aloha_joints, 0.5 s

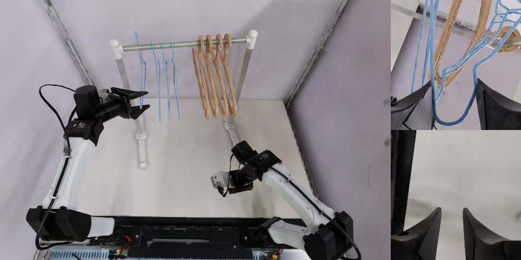R joints 31 71 60 -71 -20 -76, 171 -177 149, -5 35 -93, 95 29 6, 27. L joints -1 80 85 -25 36 -92, 389 176 414, 75 -61 -26, 35 4 93, 47. Camera -116 -4 958, 57 0 -82, 1 -100 1
[-0.017, 1.397, 1.489, -0.440, 0.636, -1.608, 0.54, 0.537, 1.237, 1.040, -1.231, -0.344, -1.319, 0.32]

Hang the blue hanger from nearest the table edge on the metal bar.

[-0.057, 1.361, 1.485, -0.363, 0.577, -1.619, 0.04, 0.530, 1.220, 1.014, -1.214, -0.318, -1.312, 0.32]
